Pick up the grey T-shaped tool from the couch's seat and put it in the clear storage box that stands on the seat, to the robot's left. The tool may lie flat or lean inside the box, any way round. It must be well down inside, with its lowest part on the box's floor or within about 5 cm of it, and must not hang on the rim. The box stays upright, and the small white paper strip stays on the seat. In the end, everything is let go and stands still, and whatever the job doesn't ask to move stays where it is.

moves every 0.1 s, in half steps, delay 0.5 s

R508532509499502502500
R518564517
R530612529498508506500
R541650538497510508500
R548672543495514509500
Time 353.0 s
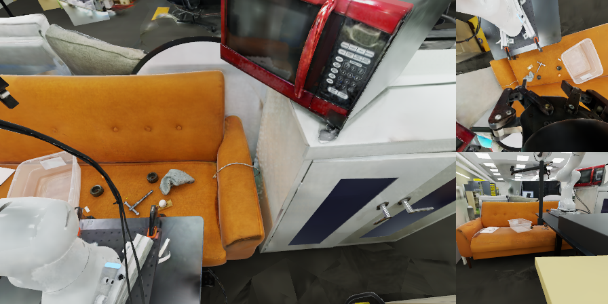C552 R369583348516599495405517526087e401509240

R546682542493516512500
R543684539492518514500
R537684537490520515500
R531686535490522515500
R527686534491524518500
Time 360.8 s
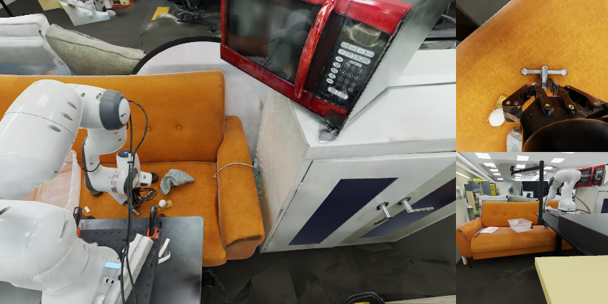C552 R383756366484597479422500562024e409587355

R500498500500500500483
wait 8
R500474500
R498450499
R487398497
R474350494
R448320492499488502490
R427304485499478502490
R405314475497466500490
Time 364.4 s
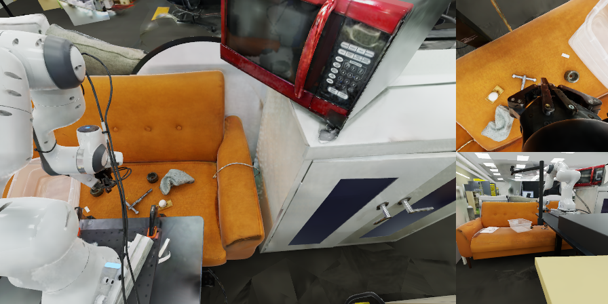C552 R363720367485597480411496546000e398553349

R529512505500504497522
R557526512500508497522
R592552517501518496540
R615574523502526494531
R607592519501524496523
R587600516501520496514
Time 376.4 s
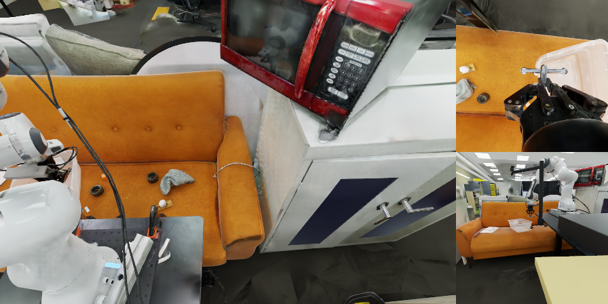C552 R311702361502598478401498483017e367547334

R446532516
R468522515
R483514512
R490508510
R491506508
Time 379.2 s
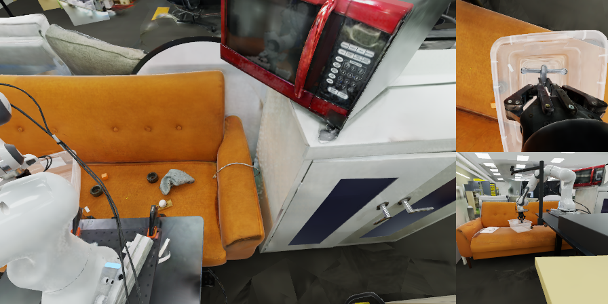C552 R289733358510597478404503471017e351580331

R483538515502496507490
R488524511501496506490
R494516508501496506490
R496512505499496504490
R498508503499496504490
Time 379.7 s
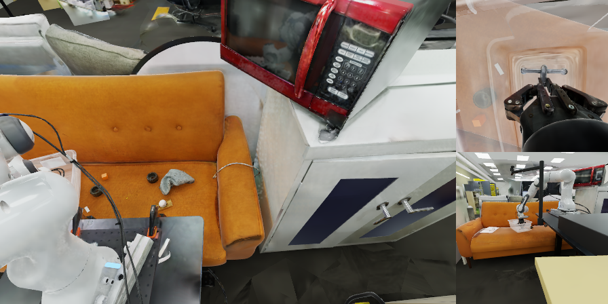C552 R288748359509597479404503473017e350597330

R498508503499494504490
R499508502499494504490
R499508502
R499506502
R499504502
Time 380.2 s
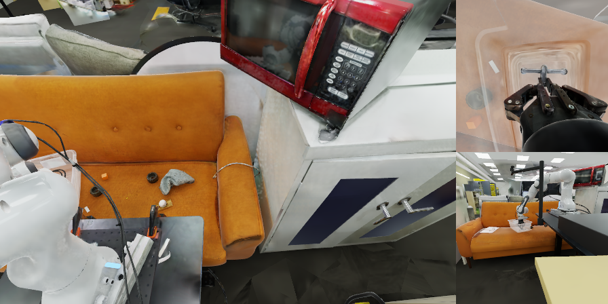C552 R286750360507598480404502473017e350601329

hold
hold
hold
R497498500499502502527
R497500498499502502527
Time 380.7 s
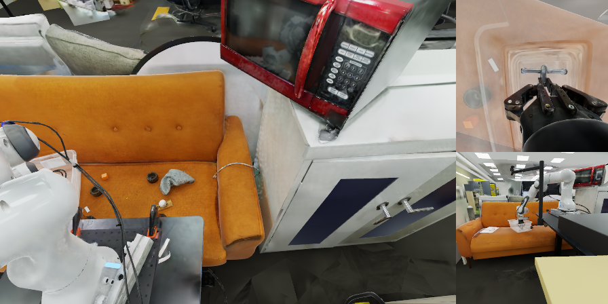C552 R287751360507598480405501470017e350602328

R495500496499502502526
R495500496499502502518
R498500496499502502509
hold
hold
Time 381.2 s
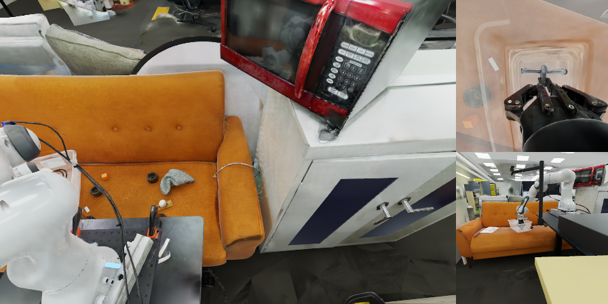C552 R287751360507598481405501470030e351602329

hold
hold
hold
hold
hold
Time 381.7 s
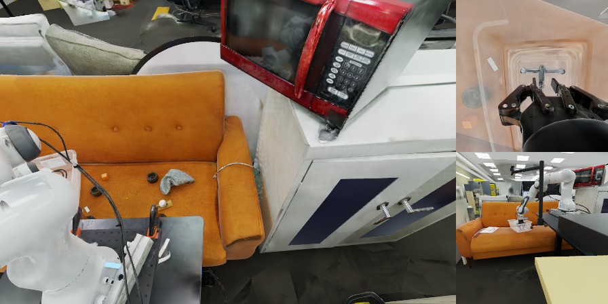C552 R286751360506598480404500471044e351602329

R501476498500500500509
R501452498500500500509
R501406498500500497518
R505366497500500497511
R510332497498500496521
R516316492499500494512
R526312487498502493523
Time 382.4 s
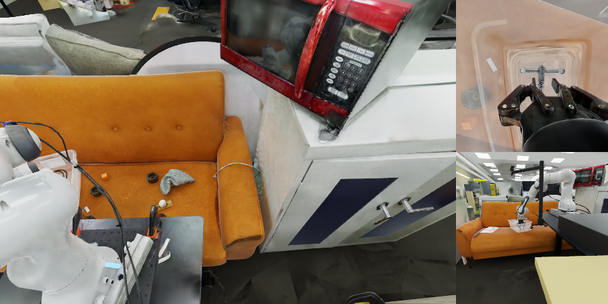C552 R286751360505598480404499471053e351599329

R532314482499502492514
R537340479497504490511
R541366477497504490505
R539410477496504489500
R536446480497504490500
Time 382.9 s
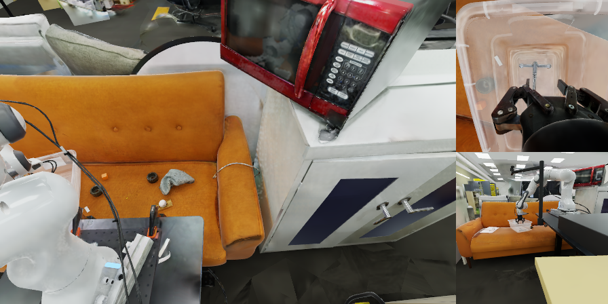C552 R281725363502598481405496469078e351579332

R529470482497504490500
R525482484497504490500
R520486488499504492500
R516484492499506492500
R514482496499504494500
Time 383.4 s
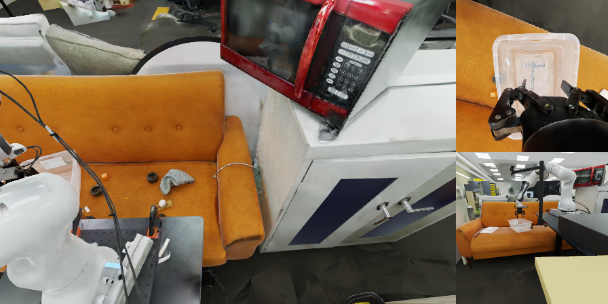C552 R283707362503598481405497469087e354562331

R510484500
R507488501
R504496501
hold
R502506501
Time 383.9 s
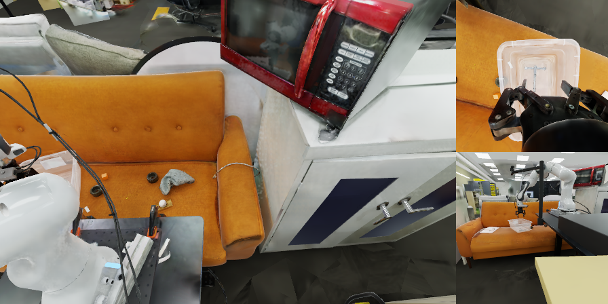C552 R285707360505598480404499470087e355560331

R500506503
R498504503
R496504505
R496504505
R496504505
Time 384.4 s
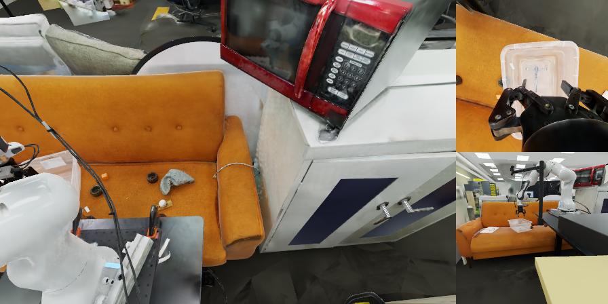C552 R286705359506598479404500471087e355558331

R496504505
R496504505
R496504505
R496504505
R496504505
R498504503
R496504502
R497506500
R497504500
R497504500
hold
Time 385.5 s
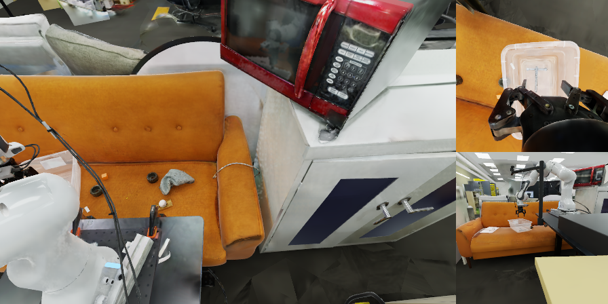C552 R286705360506598480404500471087e355558331

hold
hold
hold
hold
hold
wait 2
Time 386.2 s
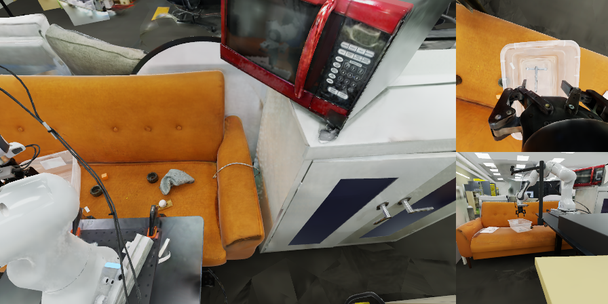C552 R286705360506598480404500471087e355558331

hold
hold
hold
hold
hold
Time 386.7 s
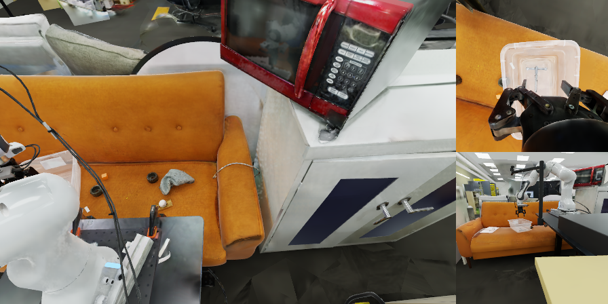C552 R286705360506598480404500471087e355558331

hold
hold
hold
hold
hold
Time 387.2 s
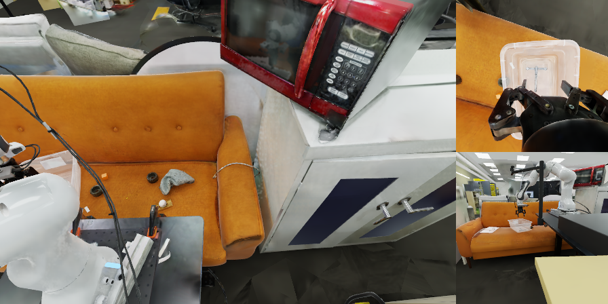C552 R286705360506598480404500471087e355558331

done
